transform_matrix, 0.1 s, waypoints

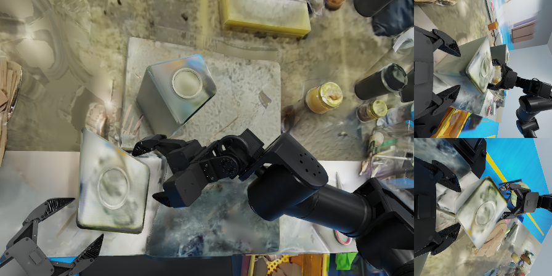R 376 128 168, -6 58 -81, 87 43 24, 92. L 302 232 165, 53 -73 -44, -81 -59 0, 86. Camera 321 201 894, 18 -29 -94, -7 -96 29
right matrix: -0.492 0.868 -0.063 0.376 0.687 0.432 0.584 0.128 0.534 0.244 -0.809 0.168; gripper: 0.092
left matrix: 0.258 -0.811 0.526 0.302 -0.355 -0.586 -0.729 0.232 0.899 0.001 -0.438 0.165; gripper: 0.086

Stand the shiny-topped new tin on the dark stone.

right matrix: -0.495 0.864 -0.088 0.364 0.673 0.445 0.591 0.133 0.550 0.234 -0.802 0.168
left matrix: 0.256 -0.810 0.528 0.304 -0.355 -0.587 -0.728 0.234 0.899 -0.001 -0.438 0.169; gripper: 0.071
